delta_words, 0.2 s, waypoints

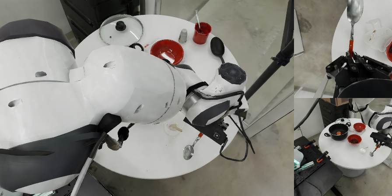R 225 760 266, 6 100 -5, -78 8 62, 15. Camera 871, -1 89 45, 100 1 0

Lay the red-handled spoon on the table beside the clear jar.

R right 16 down 56 away 24 tipaway 2 cw 1 tipright 4 close 15
